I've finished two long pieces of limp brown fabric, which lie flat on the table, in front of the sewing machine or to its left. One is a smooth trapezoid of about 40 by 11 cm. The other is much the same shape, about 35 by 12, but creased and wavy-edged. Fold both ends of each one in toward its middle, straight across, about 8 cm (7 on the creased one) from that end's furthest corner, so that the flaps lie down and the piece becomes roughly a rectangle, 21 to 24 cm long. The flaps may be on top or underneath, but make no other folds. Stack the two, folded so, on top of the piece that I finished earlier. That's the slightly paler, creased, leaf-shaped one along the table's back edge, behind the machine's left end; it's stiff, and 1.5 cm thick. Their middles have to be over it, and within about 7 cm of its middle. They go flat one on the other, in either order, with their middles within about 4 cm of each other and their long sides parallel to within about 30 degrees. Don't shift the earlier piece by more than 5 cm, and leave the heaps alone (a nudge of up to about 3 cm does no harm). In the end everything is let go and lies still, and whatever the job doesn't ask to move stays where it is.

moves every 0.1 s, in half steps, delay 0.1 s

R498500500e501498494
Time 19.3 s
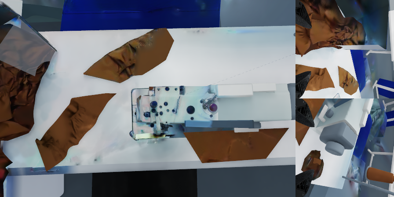C583 R642660242462559571588499548092e598642148 L392662239530558576594498465092e428643130

R488502497e501490474
R473504493496500498500e502478448
R453510487492500497500e500462424
R434518481490500499500e502448410
R413530469485500504500e500432401
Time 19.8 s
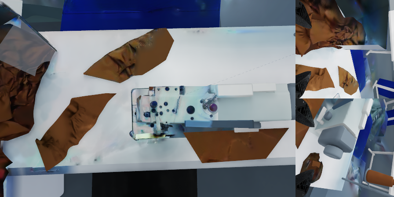C583 R634660241464560571589498546092e599634135 L392662239530558576594498465092e428643130

R394542457479498510500e502420404
R381550443474498513500e504408410
R377554431472500515500e502404422
R380554421468500515500e501406434
R392546422470500515500e501416452
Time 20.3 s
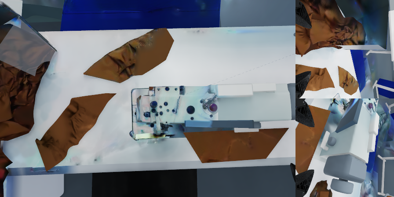C583 R606671228457568559588518544092e599616116 L392662239530558576594498465092e428643130

R414534435477500512500e502434466
R447522454483500506500e500458480
R476510477492500503500e501482492
R493504493
hold
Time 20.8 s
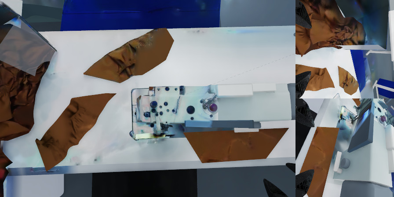C583 R595675219453572551587527541092e599605110 L392662239530558576594498465092e428643130

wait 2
R496504504e500502502
R484512514e503510506
R467524531502502502500e508522515
R447532545e512532523
R430540551502502504500e515540532
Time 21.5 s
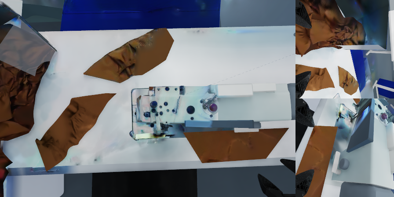C583 R591679223454572552588527539092e601608112 L392662239530558576594498465092e428643130

R416542555e518546540
R404546554502498500500e519550546
R394546549500496498500e520550554
R389546541498494496500e522548559
R390542531497492492500e522546563
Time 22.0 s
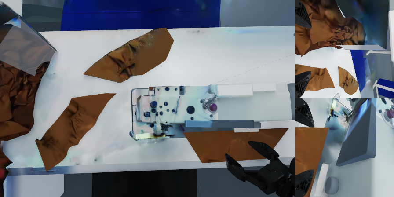C583 R568693237457573553589525538092e606620124 L392662239530558576594498465092e428643130

R396538517497490488500e521540565
R405532508499488486500e520534562
R420530498500486484500e518528560
R433528489500486482500e518522558
R447522486500488482500e517518552
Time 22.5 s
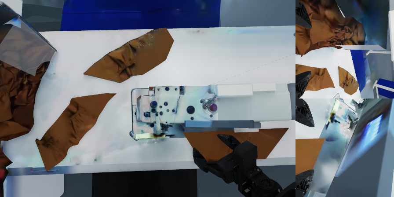C583 R550701239464579549589513545092e610627137 L392662239530558576594498465092e428643130

R460518484500488482500e513514546
R473512487502490484500e510510537
R481508488501492488500e507506527
R489504491501494492500e504502517
R494500497e503500508
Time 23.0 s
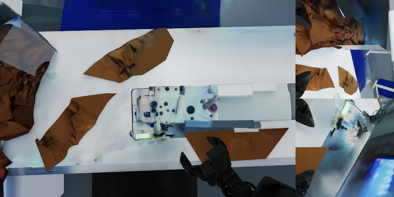C583 R543705235472584547586500551092e613630147 L392662239530558576594498465092e428643130

hold
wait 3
L504502504e500502502
L515504514500504498500e497506510
L529508529501508494500e494510519
L545512545503512490500e491516531
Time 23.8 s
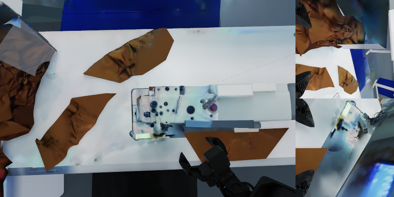C583 R543705235472584547585500552092e613630148 L395663242532557576593497463092e428644133

L562516559503516490500e490518541
L579518569501520488500e487522551
L596516579501524488500e484522561
L610514582501528488500e483522567
L624512582501532490500e484520575
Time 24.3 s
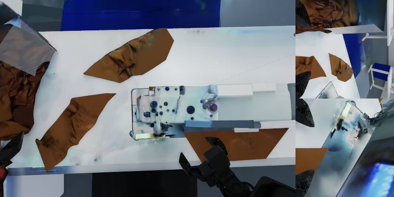C583 R543705235472584547585500552092e613630148 L412667256548552570586490449092e425648143

L632512578499536494500e483518581
L643512574498538496500e483514587
L648512566496540500500e483508589
L647514552495540506500e482504591
L643516539495542510500e482498591
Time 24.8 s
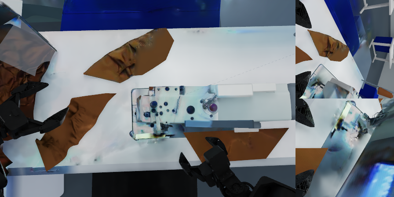C583 R543705235472584547585500552092e613630148 L445670274569552551566486426092e421652163

L634524526492542515500e485492589
L621532515492540521500e483486589
L606538505493538525500e483482583
L585546497495536530500e484478579
L563554491494532534500e482474573
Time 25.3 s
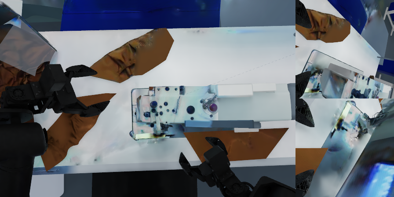C583 R543705235472584547585500552092e613630148 L474677279571566524540490409092e417649184

L540560486494530538500e482470571
L517562488494528540500e483468565
L495562489496524540500e484466559
L477560492496520540500e483466550
L463558492498516538500e481466544
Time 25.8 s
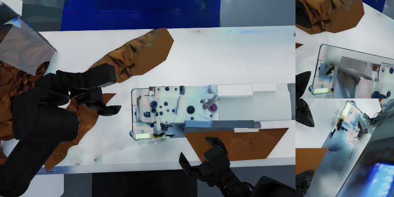C583 R543705235472584547585500552092e613630148 L480692277550586506520495402092e413642200

L452552497498512536500e482468538
L444546498498510536500e484470533
L443538502499508532500e487472529
L447530502499508526500e488476521
L449522503500504522500e488480515
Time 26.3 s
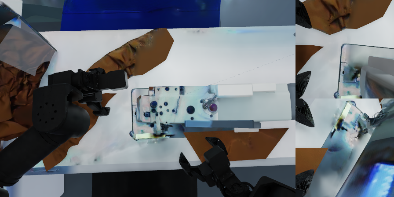C583 R543705235472584547585500552092e613630148 L467703276521598501511499401092e410634209

L462516502500502516500e491486509
L476510501501502510500e493492505
L488504501e496496502
L494500501
hold
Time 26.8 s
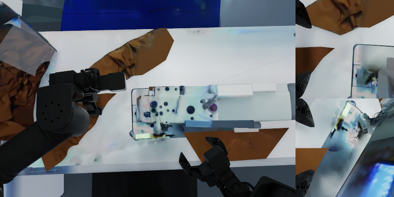C583 R543705235472584547585500552092e613630148 L463706277514599501509500400092e408632210

hold
hold
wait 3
R500508500500500500460 L498508500500500500460
R500514502500500500460 L498514502500500500460
R502518502500500502460 L496518502500498500460
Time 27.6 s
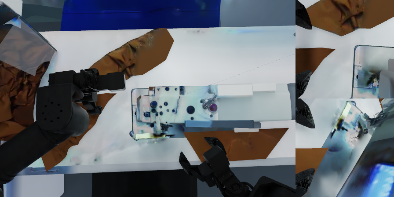C583 R543706235472584547585500552071e613630148 L461707277513599502510500400072e408632210

R500516502500500502460 L498516500498498498460
R502516500500500500472 L502514500498500498471
R500514500500500500482 L502512502500500500481
R500510502500500500492 L504510500500500500492
R500510502 L504510500
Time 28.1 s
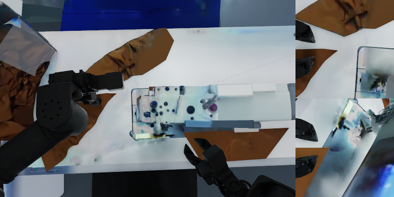C583 R543709235472584547585500552030e613630148 L460710278513599502511500401030e409633210

R500510502 L502512500
R500510502 L502510500
R500506502 L504508498
R500506502 L506506499
R500508502 L506508499
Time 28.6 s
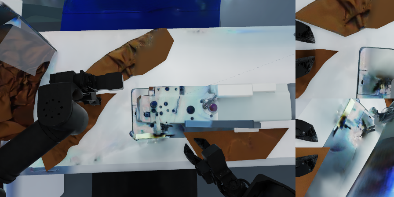C583 R543711236472584547585500552029e613630148 L460712278512599502511500401029e409634209

R500510500 L504510498
R500508500 L504508498
R500508502 L506508499
R500508502 L506508499
R500508502 L506510499
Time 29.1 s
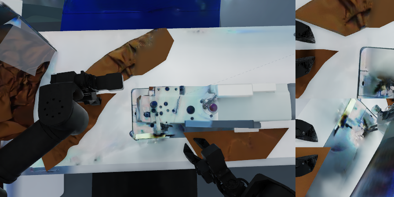C583 R543713236472584547585500552029e613630148 L460713278513599502511501401029e410634209

R498508500 L504510496
R498506500 L504508496
R500506498 L505508494
R500506496 L505508494
R500504496 L505508494
R500504496 L505508494
R502504496 L505506494
R502504496 L505506494
R500504496 L503506494
R500504496 L503506494
R500504496 L505506494
R500504496 L505506494
R502504496 L503508494
R502504496 L503508494
R500502496498500500471 L505504494498500498471
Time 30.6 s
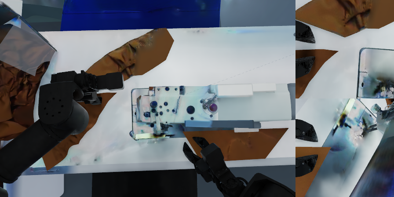C583 R542714237471583547585500552029e613631149 L460714279513599502511501401029e410634209

R500500496498500500472 L505500494498500498471
R501500494498500500480 L503502494498500500479
R504502496498500498493 L503504492498500500493
R502502496498500498493 L503504494498500500493
R502502498500500500493 L503504494498500500493
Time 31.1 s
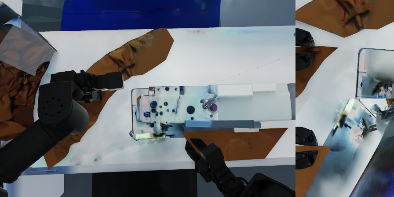C583 R542714236471583547585500552008e613631149 L460713279514599502511501401008e410634209

L501504494
L501504494
L501504494
L500504496
L500504496
L500502496
L500502496
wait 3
R498498498 L504490500501504492493
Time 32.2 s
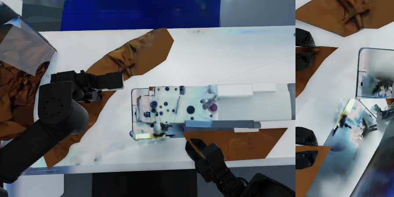C583 R542714236471583547585500552008e613630148 L460713279514599502511500401008e409634209

R496494498502500504493 L506478503499508486493
R494490497503500506493 L503470508502508482493
R492490499503500506493 L500468516506506485493
R488490501503502506493 L502468522505506487493
R484488502503502508493 L510468523505508487493
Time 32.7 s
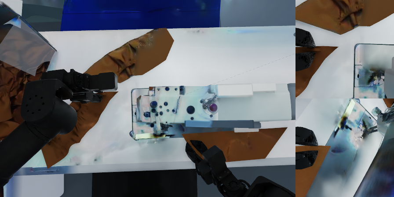C583 R542713235469582548585502552008e614629147 L462710277525597499505498400008e406633206

R482486502503500508493 L509466527507508487493
R483484504505500509493 L507466529508508485493
R487486509505502507493 L502476522505504490493
R485488506 L503484524507502495493
R479488506502500504493 L515484528507504495493
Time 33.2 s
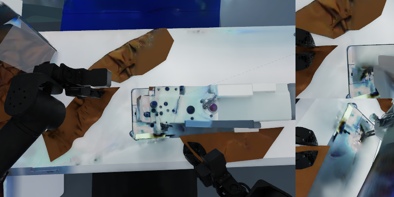C583 R539713233465580549586506551008e614628145 L464705281535594500498501400009e404632206

R476488503501500506493 L521480532509506493493
R473486505503500508493 L522478535509506493493
R471486505503500508493 L520480534509506493493
R474488503501500506493 L522480535509506493493
R477488504501502506493 L519482530507506495493
